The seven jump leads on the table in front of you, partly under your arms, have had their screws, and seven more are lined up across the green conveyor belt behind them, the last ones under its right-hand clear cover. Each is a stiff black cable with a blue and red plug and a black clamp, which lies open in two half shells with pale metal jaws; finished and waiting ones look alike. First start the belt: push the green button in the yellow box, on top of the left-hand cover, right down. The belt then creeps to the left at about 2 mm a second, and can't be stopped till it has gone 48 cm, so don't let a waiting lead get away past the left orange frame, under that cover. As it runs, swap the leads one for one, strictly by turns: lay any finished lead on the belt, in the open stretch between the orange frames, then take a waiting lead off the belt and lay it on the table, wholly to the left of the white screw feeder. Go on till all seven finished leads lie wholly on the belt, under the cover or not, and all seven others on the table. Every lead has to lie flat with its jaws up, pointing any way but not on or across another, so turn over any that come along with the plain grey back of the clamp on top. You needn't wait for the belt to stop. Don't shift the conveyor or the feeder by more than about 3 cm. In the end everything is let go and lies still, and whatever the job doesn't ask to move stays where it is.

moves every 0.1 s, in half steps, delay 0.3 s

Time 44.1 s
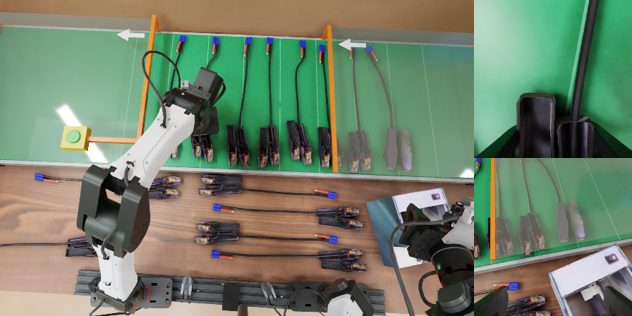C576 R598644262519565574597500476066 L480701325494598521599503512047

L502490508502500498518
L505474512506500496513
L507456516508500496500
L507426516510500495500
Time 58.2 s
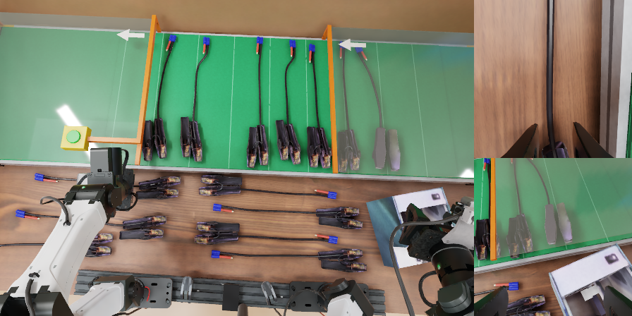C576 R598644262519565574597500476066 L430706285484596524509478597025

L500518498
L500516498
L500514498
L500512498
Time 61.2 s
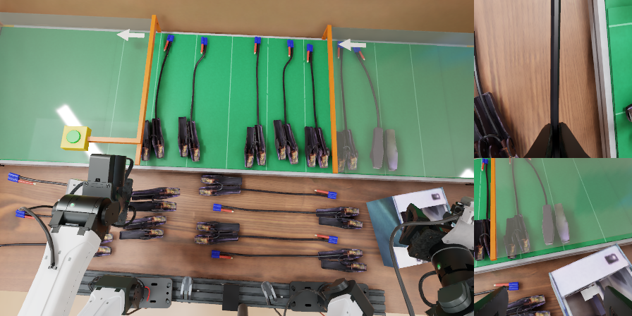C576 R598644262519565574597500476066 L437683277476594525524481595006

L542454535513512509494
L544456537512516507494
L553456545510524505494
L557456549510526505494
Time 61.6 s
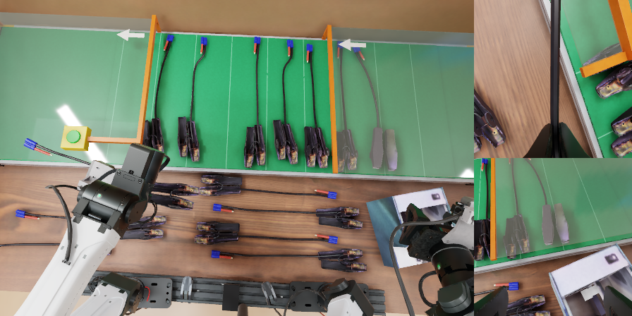C576 R598644262519565574597500476066 L449676283475592531539480590006

L562460554510534503494
L566460562510540501494
L555462553510536499494
L559468552506540498494
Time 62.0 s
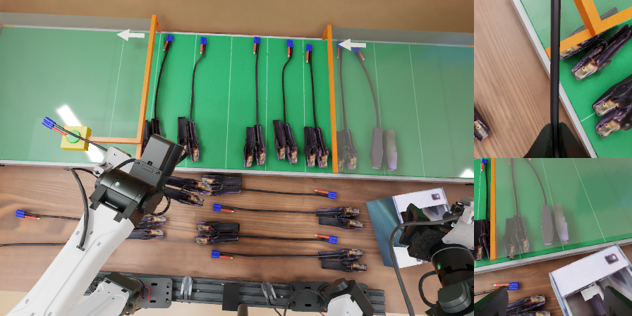C576 R598644262519565574597500476066 L456674288477591534550480585006

L566472558506546496494
L573476570504554494494
L572480568500558494494
L568484568500560494494
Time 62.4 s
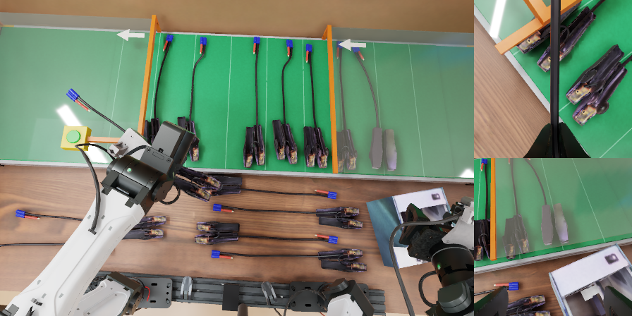C576 R598644262519565574597500476066 L465673298486591539567479572006

L565488570499560492494
L560494568498558492494
L563496570498560492494
L563500570498560492494
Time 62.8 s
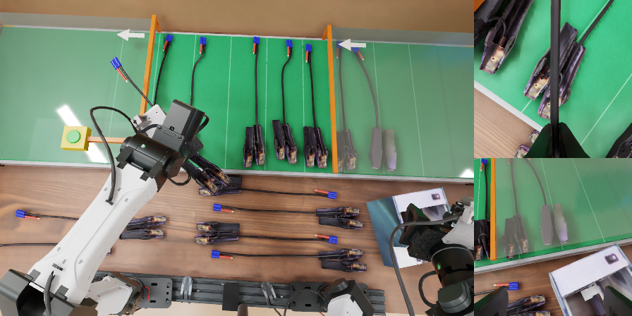C576 R598644262519565574597500476066 L474675307498593537582480554006

L563504570497560490494
L558510568498560492494
L556516565496560492494
L541504544498544494494
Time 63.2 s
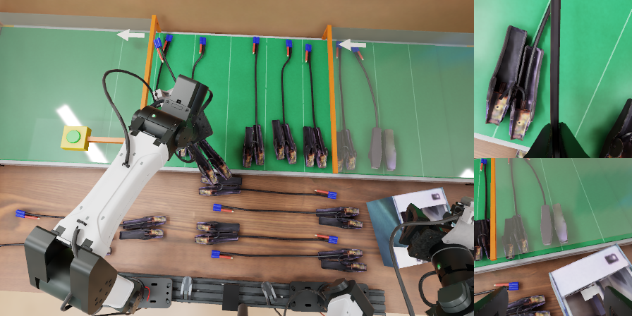C576 R598644262519565574597500476066 L482680318510595531593480531006

L541508544500540494494
L541512548500542494494
L537510548500536494494
L528522534500530494494
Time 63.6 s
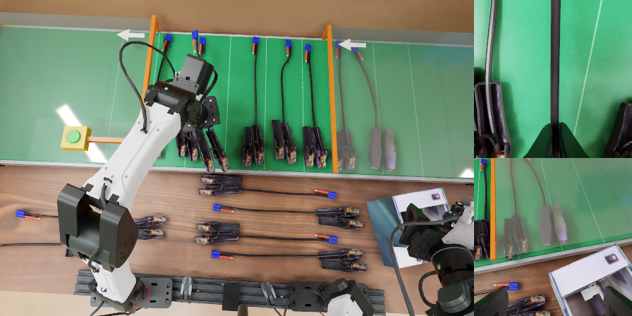C576 R598644262519565574597500476066 L488687325517596521598481510006

L524518527502522494494
L522514525504518494494
L520508525506514494494
L517504521508508496494
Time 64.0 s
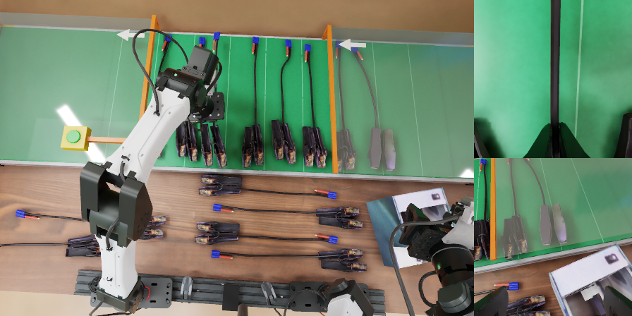C576 R598644262519565574597500476066 L491694330520597514598480495006

L515498521508506496494
L513498515508504496494
L511502511506502496494
L508506507
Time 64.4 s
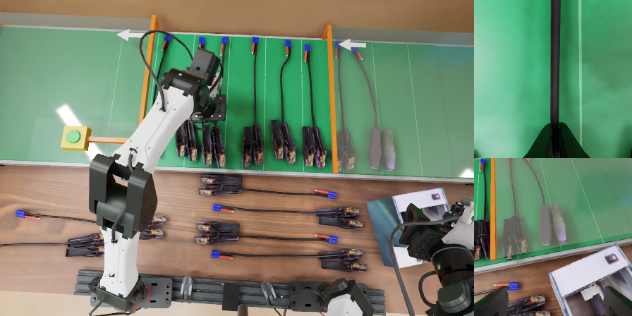C576 R598644262519565574597500476066 L492698332522597513597480490006

L506512502
L506514502
L506510500
L506506500
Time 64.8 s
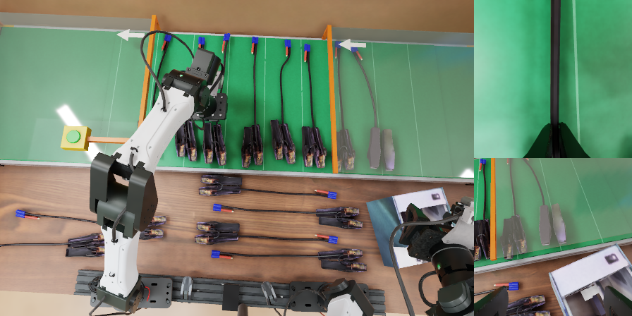C576 R598644262519565574597500476066 L493700334522596516597479489006

L506500500
L506498502
L506498502
L506498502
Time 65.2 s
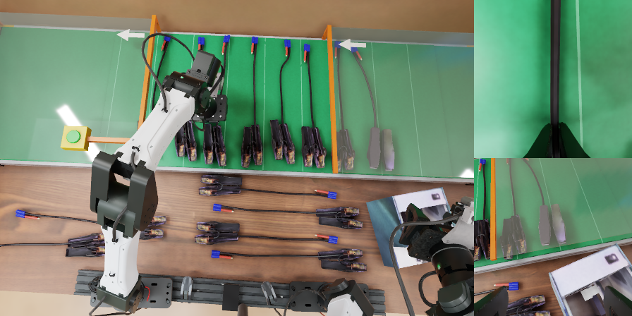C576 R598644262519565574597500476066 L493701333522596515597479489006

L506498502
L504498502
L504498502
L502498502
L502496502
